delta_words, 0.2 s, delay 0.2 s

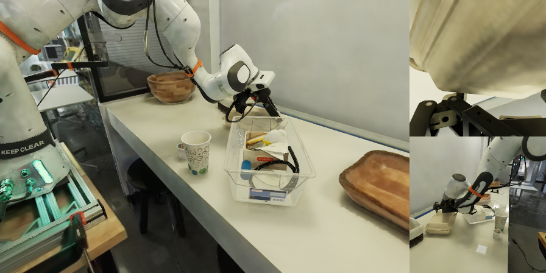R 285 348 836, 62 78 8, 4 -13 99, 88. Camera 410, -2 46 89, 100 5 0

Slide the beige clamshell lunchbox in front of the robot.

R left 71 up 3 near 10 tipnear 1 cw 6 tipleft 8
